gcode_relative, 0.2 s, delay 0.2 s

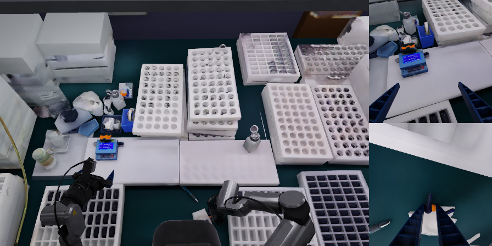R 272 -167 1, -4 14 -99, -97 -26 0, 20. L 437 317 218, 80 -21 -57, -26 -97 0, 101. Camera 46 -15 1302, 49 -3 -87, -3 -100 2

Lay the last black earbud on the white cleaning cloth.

T1 G91 G1 X-0.6 Y0.3 Z-0.1 A0.2 B0.1 C-0.1 S12.2
